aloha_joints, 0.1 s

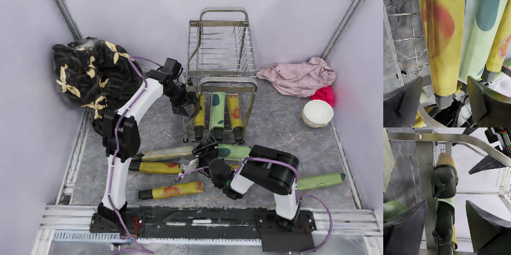R joints 60 111 27 76 35 -84, 303 -25 101, 90 43 -11, 12 1 99, 55. L joints -23 130 120 -57 25 -35, 428 26 129, 16 -54 -83, 7 -83 56, 63. Camera -158 12 962, 51 2 -86, 0 -100 -2
[-0.400, 2.267, 2.098, -0.991, 0.441, -0.611, 0.72, 1.051, 1.944, 0.480, 1.335, 0.608, -1.463, 0.63]

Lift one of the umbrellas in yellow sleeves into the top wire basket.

[-0.432, 2.304, 2.041, -0.900, 0.421, -0.638, 0.72, 1.009, 1.989, 0.552, 1.295, 0.542, -1.476, 0.62]
